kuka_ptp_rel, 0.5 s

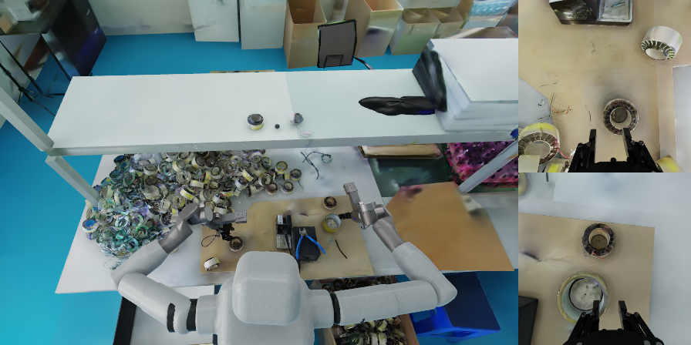R joints 87 85 -101 -103 99 53 -16, 428 -416 99, 37 5 -93, 14 -99 0, 27. L joints -49 55 58 -113 -8 48 -70, 361 121 98, 1 -41 -91, -100 -2 0, 37. Camera -93 30 1307, 54 -3 -84, -4 -100 1

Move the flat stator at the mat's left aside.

R: PTP_REL {A1 -1.89, A2 -1.18, A3 -1.48, A4 1.19, A5 -1.20, A6 -3.22, A7 0.71}
R: GRIP(26.0)
L: PTP_REL {A1 -5.22, A2 -4.99, A3 6.67, A4 1.34, A5 7.27, A6 5.02, A7 -4.05}
L: GRIP(37.5)
